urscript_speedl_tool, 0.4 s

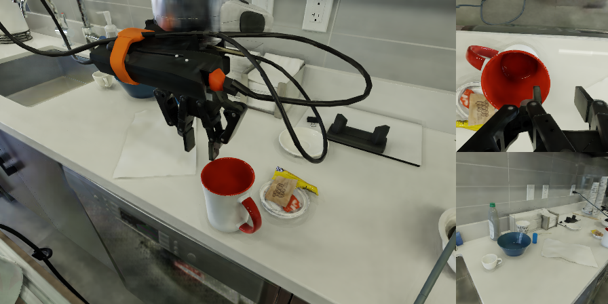R -42 252 321, -2 100 0, -89 -1 46, 42. Camera 399, 0 63 78, 100 0 0

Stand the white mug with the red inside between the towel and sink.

speedl(in_tool([-0.001, 0.001, 0.000, 0.00, 0.00, 0.00]), a=5)
rq_move(134)
